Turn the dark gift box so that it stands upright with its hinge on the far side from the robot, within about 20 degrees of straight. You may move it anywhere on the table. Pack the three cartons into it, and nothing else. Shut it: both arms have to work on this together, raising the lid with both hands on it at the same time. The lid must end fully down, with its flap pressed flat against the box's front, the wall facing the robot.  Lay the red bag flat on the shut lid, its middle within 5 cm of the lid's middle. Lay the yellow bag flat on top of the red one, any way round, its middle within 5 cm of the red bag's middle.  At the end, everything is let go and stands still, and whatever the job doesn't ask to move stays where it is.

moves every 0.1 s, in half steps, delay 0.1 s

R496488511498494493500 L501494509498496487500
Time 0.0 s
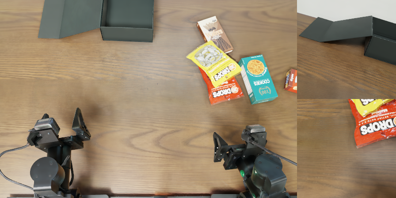C571 R560694294478548585597520513089 L445679306493516599597476510090

R494476521497486486500 L504488518494492475500
R498462542488482474500 L518484538487490459500
R499444557486478469500 L527472550485488448500
R499438580477472462500 L540468572476484436494
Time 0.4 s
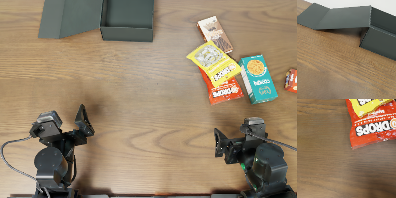C571 R561692300481558579598511516089 L449681311497527596592464513090

R503436597472470460500 L550472586469480427494
R502430618469464461500 L561476603462474423493
R503428628467460463500 L568478612458468421500
R502438635468458470500 L576486621455462424493
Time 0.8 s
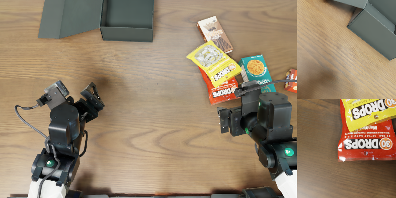C571 R563684317486580558596496529089 L459682326503554584575443534081

R502446637470458477500 L582488627454456426495
R501462632472462484500 L586490633456450433493
R499478627472464488500 L587496636456446439494
R499502614476470491500 L584508639459444449491
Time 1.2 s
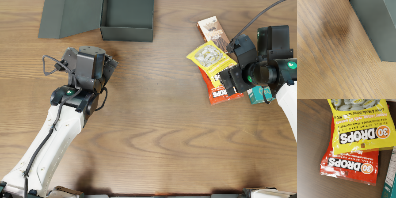C571 R563679337487593535588495547089 L472685346504578562546443568072

R500522606479474494500 L580516639460442458493
R493550589484478498500 L570526631467448469490
R487572578487482502500 L563532627472452477493
R482590549489488502500 L549538607480462484491
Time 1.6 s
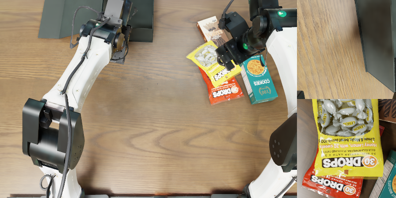C571 R563686353487597521582499557089 L482691367502592540518460590060

R479598529490492503500 L541540593489470490493
R484570520497496503500 L525530566496480492493
R485552507497496503500 L516518550502486494500
R486532503 L509504527504492495500
